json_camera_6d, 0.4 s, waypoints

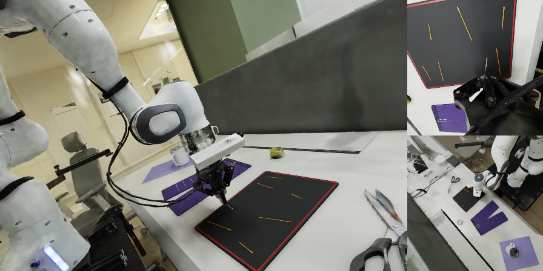R 54 182 596, 37 91 20, -85 41 -32, 0. Camera 353, -37 -91 -20
{"arm": {"position": [0.054, 0.182, 0.596], "rotation": [0.373, 0.055, -0.926, -0.852, 0.414, -0.319], "gripper": 0.000}}

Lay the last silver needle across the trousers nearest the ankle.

{"arm": {"position": [0.000, 0.168, 0.724], "rotation": [0.339, 0.065, -0.939, -0.866, 0.412, -0.284], "gripper": 0.000}}
